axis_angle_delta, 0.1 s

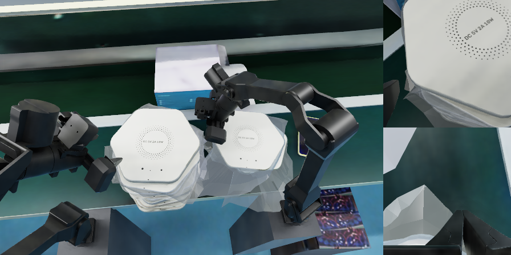R 295 -93 44, 6 32 -94, 98 -21 -1, 0. L 137 182 248, 45 -49 -75, -73 -68 1, 86. Camera -124 2 764, 50 -4 -86, -9 -100 0

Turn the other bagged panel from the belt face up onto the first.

right position: -0.4 -0.8 -0.4; rotation: -0.13 0.98 -0.17 0.3
left position: 0.0 0.0 0.0; rotation: 0.58 0.79 0.20 0.1
